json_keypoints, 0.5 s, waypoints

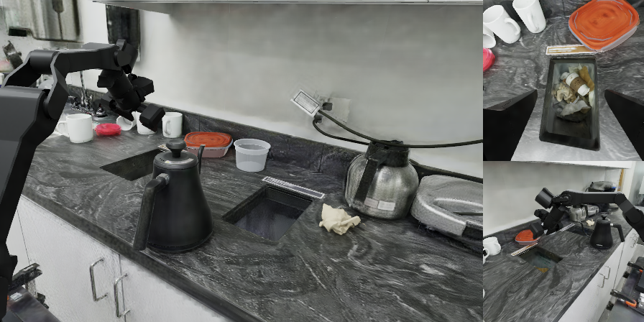R 520 249 134, 60 18 -78, 8 -98 -17, 86. Camera -64 -437 372, 80 47 -36, 53 -85 7
{"arm": {"points": [447.6, 226.9, 227.5, 516.1, 300.8, 143.4, 524.3, 196.7, 125.4]}}

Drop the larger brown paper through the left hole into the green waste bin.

{"arm": {"points": [436.5, 222.4, 248.5, 504.9, 296.2, 164.4, 513.1, 192.3, 146.4]}}
